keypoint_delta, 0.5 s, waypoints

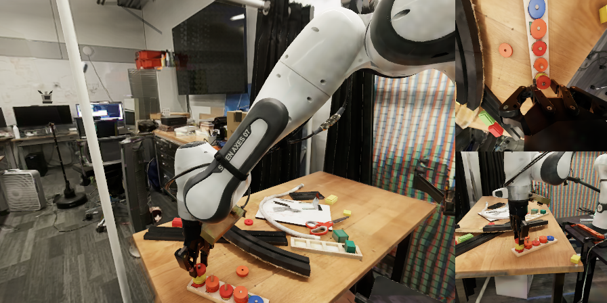R -87 452 502, 1 100 0, -55 0 -84, 36. Camera 512, -1 25 97, 100 2 0

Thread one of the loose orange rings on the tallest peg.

R497521502480500470520499531
